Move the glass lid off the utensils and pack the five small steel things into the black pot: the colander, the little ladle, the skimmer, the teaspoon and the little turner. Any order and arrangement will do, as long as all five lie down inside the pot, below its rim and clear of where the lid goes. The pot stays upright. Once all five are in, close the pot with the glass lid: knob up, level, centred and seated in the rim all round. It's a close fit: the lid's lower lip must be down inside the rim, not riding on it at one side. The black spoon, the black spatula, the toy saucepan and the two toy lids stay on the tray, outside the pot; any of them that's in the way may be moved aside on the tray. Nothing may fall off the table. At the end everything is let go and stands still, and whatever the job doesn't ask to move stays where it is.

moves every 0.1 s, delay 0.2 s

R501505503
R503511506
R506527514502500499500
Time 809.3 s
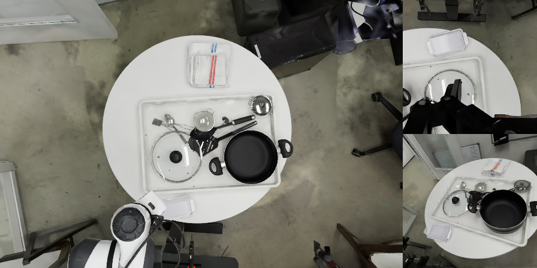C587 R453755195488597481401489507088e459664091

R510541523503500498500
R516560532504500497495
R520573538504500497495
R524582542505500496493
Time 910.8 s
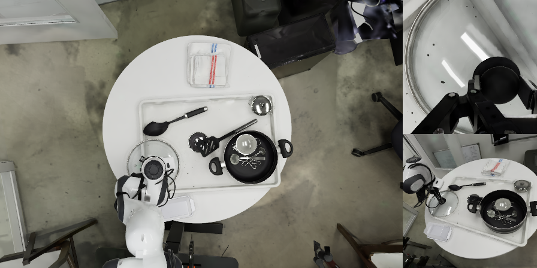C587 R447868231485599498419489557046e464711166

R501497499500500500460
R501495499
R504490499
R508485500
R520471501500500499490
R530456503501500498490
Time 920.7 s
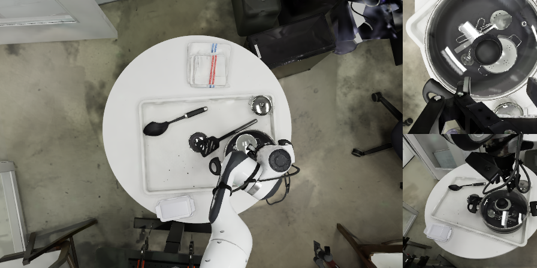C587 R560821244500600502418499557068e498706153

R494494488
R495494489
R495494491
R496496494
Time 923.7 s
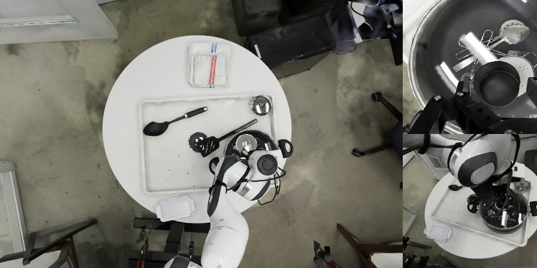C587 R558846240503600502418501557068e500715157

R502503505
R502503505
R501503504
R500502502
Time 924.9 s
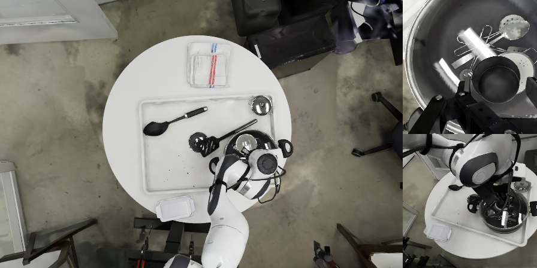C587 R558846241503600503418501557061e500717157

R499500499499500501460
R499499499499500501460
R500495501500500500460
R500493500501500499490
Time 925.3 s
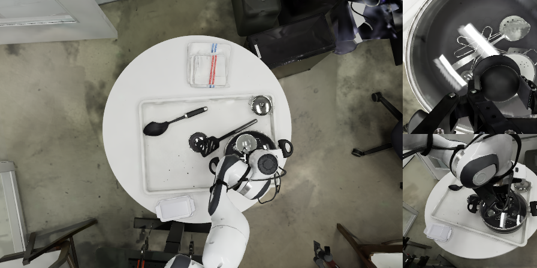C587 R558847241503600503418501557046e501717157

R499492500
R499492499
R498492498
R497492497
R496492496
R495492495
R495492495
R495492495
R495492495
R495492495
R496492495
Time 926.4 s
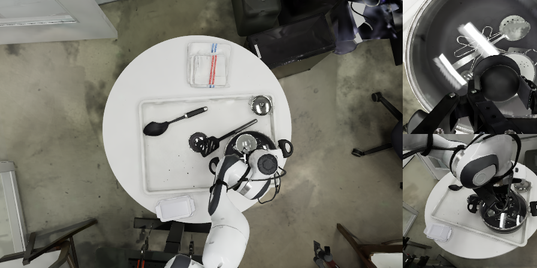C587 R558847241503600503418501557046e501717157

R496493495
R496495496
R497498497
R498501498
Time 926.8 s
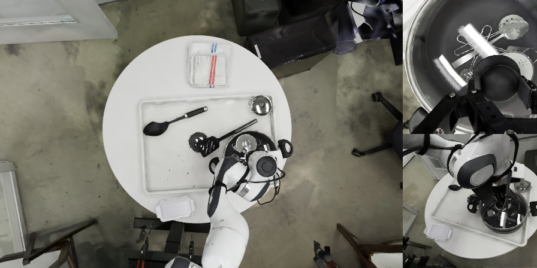C587 R558845241504600505418500557046e500715156

R499502499
R500503499
R502503500
R502503500
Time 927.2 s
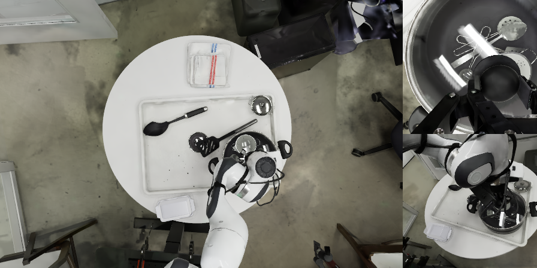C587 R557845240504600504418500557046e500713156

R502502500
R502502500
R502502500
R502502500
R501502500
R501502501
R501501503
R501501503
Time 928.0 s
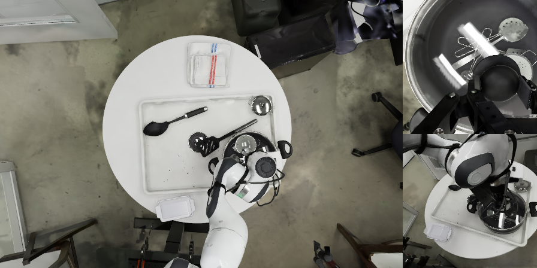C587 R557845239503600504418501557046e500714156

R501501502
R501500502
R501501503
R502502503
R502502503
R502503503
R501502502
R501502502
R501502501
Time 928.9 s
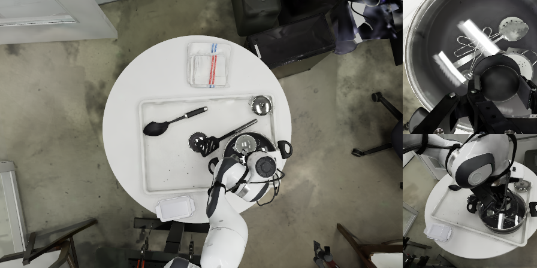C587 R557845240504600504418501557046e500714156

hold
hold
hold
hold
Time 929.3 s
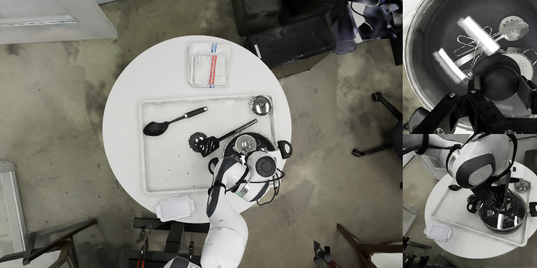C587 R557846240504600504418501557046e500714157

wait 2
R500500501
R501500502
R501501503
R502501503
R502502503
R502502503
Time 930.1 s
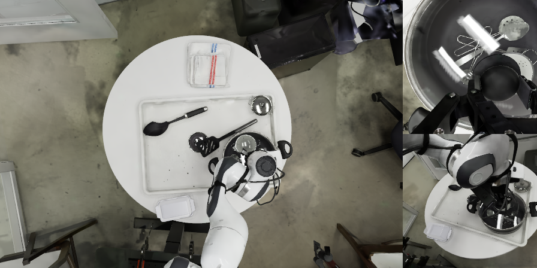C587 R557846240504600504418501557046e500715157

R501503502
R501504502
R501505502
R501506502
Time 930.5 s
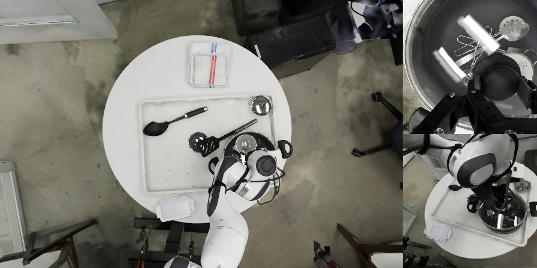C587 R557846240503600503418501557046e500715157

R501506502
R501506501
R501506501
R501506501
R500506501
R500506501
R500506500
R500506500
R500506500
R500506500
R500506500
R500506500
R500506500
R500502500
R499498500
R500497501
R500496501
R500495501
R501495502
R501495503
R502495504
R501495503
R501495503
R501495502
R500495502
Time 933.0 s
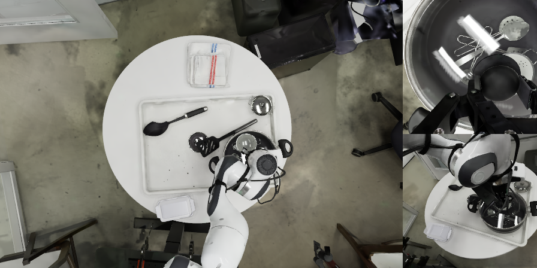C587 R558846241504600504418501557046e500716157

R500495501
R500495501
R500495501
R500495501
R500496501
R500496500
R499498498
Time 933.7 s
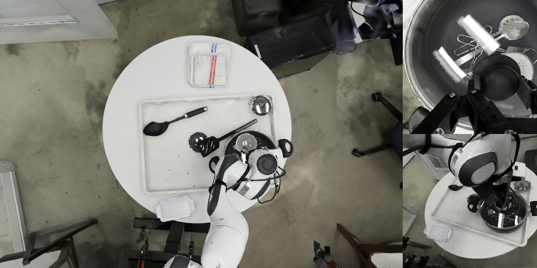C587 R558845242504600504418501557046e500716157

R498499497
R498499497
R498499497
R499499497
R499499498
R499499498
R499499498
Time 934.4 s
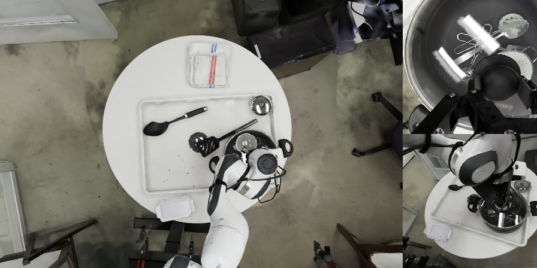C587 R558845242504600504418501557046e500716157

R499499498
R499499498
R499499498
R499500498
R499501498
R500502499
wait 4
R501501502
R502500503
R502501503
R502501504
R502501504
R502501504
R502501504
R502501504
R502501504
R502501504
R502501503
R502502503
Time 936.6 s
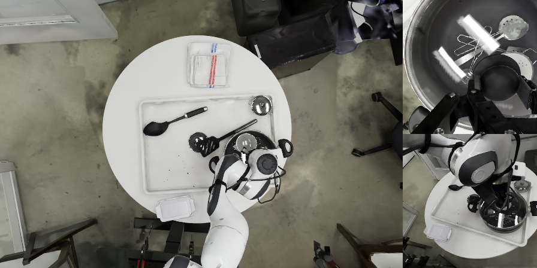C587 R558845242504600504418501557046e500716157

R501503502
R501503501
R501503500
hold
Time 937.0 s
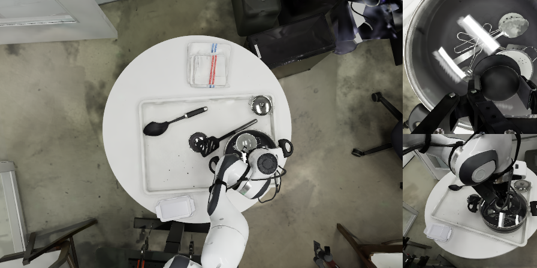C587 R558845242504600504418501557046e500716157

hold
hold
hold
hold
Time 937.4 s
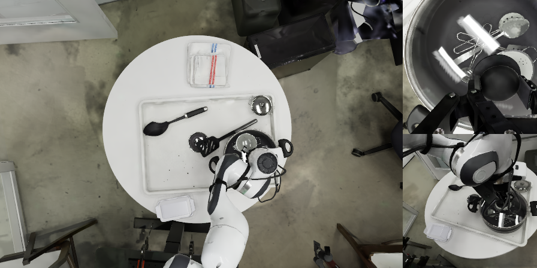C587 R559846243504600504418501557046e500717157

hold
hold
hold
hold
hold
R499500500
R499501500
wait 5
R500502500
R500503499
R500503499
R500504500
R500504499
R500505499
R500504499
R500504500
R500503500
R500503500
R500503500
R500502500
hold
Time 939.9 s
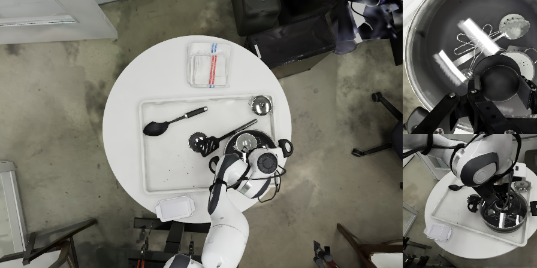C587 R558847242503600503418501557046e500718158

hold
hold
hold
R501500501501500499523
R501500501500500499523
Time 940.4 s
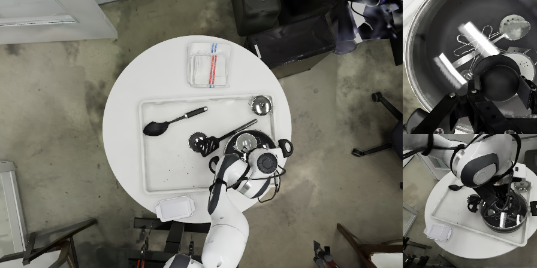C587 R558847242503600503418501557046e500718158

R500494501500500500523
R499489499499500500516
R498473498498500501506
R497459496497500502500
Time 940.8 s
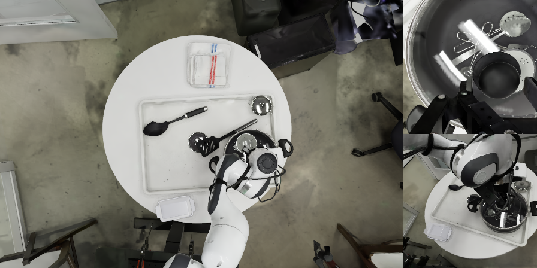C587 R559846243504600504418501557065e500717157

R496446494496500504500
R494439492495500504500
R494444490494500504500
R493452489495500504500
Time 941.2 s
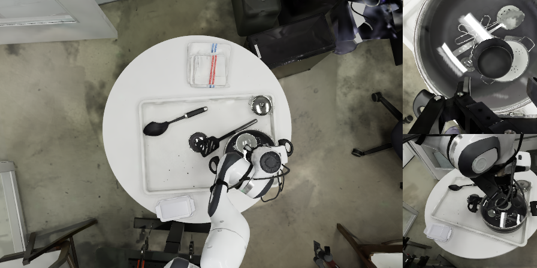C587 R560836245504600505418501557068e499713156

R494468489495500504500
R494481489496500503500
R495493490496500503500
R495499491496500503500
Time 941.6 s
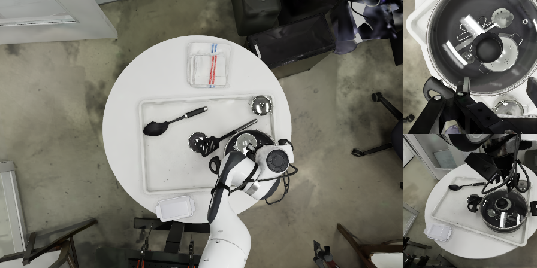C587 R560821245502600503418500557068e498705153

R495502492496500502500
R495501493497500502500
R495501493497500502500
R495501494497500502500
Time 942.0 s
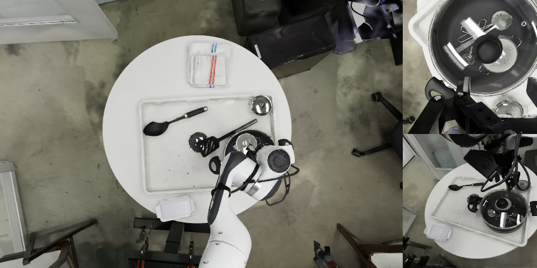C587 R560819244502600502418500557068e497704152

R496501495
R498500497
hold
hold
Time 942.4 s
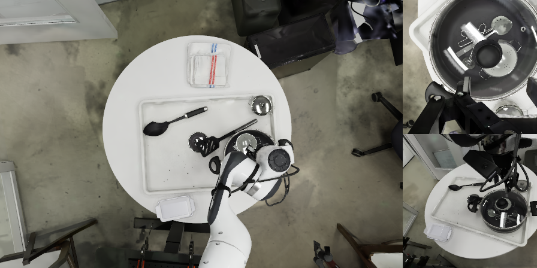C587 R559820242500600500418500557068e497704152

hold
hold
hold
hold
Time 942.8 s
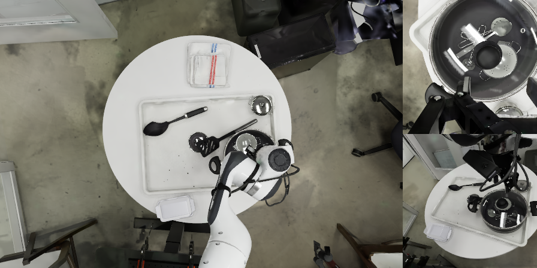C587 R558820242500600499418500557068e497704152

hold
hold
hold
hold
